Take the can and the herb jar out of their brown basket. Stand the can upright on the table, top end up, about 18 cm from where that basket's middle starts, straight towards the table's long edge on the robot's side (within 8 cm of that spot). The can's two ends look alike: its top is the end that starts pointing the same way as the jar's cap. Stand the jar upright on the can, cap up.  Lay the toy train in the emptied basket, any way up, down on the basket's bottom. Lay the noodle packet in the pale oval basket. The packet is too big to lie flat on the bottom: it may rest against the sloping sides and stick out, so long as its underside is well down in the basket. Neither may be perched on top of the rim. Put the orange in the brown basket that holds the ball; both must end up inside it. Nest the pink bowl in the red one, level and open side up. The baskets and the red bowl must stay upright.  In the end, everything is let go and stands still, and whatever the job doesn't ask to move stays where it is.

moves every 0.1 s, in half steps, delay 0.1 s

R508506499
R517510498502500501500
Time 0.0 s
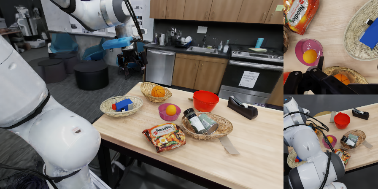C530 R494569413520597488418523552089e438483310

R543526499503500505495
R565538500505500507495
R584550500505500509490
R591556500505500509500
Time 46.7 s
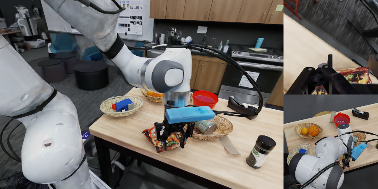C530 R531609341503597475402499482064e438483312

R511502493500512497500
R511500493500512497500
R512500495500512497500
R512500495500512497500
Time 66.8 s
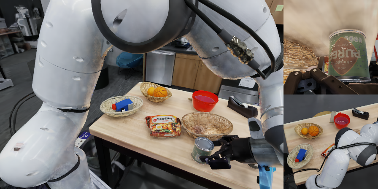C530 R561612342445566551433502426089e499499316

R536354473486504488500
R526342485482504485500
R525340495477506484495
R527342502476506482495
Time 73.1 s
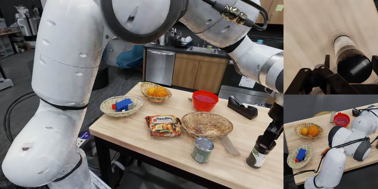C530 R608601337497600499419497441067e497498323

R497502503502500494460
R497502503502500494460
R497502503502500494460
R495502503501500496460
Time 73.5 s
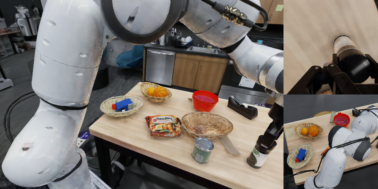C530 R609601337498600500419498441050e497498323

R493502502500500497460
R493502502501500498460
R493502502
R495502503
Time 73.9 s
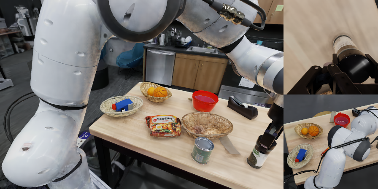C530 R609601337500600500419500441050e496498323

R496502502
R496502502
R496492502
R496480502
R485450503
R475420505
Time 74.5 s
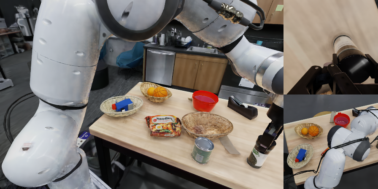C530 R608601337500600500419500441050e495497323

R448390509
R426372511
R395374514
R375384515
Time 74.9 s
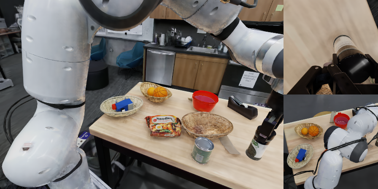C530 R603589339500600500420500441050e488493323

R371410514
R375432513
R382448511
R417464506
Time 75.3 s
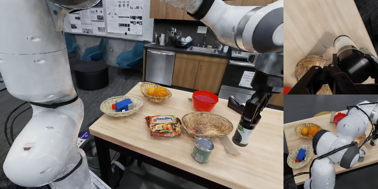C530 R587577341500600500420500440050e471486322

R418474507
R421482507
R421486510500502500490
R433484509
